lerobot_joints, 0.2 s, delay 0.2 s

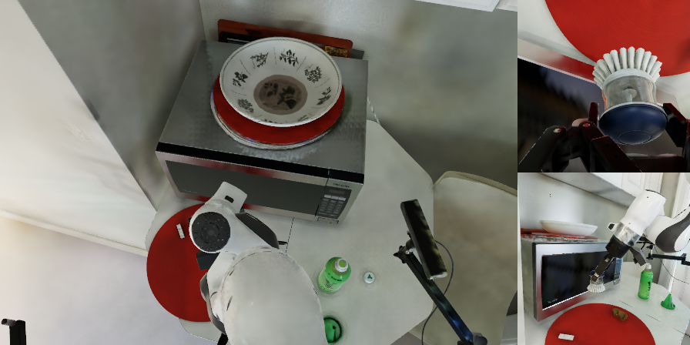R joints -15 16 12 -134 -55 179 44, 611 56 184, 49 3 -87, -11 99 -3, 59. Camera 226 -11 1039, 50 -6 -86, -13 -99 0
{"j1.pos": -14.5, "j2.pos": 16.5, "j3.pos": 12.4, "j4.pos": -133.5, "j5.pos": -55.0, "j6.pos": 178.6, "j7.pos": 43.6, "grip.pos": 70}

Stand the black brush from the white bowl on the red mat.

{"j1.pos": 19.5, "j2.pos": 32.2, "j3.pos": -22.2, "j4.pos": -127.8, "j5.pos": -55.0, "j6.pos": 195.6, "j7.pos": 52.9, "grip.pos": 22}
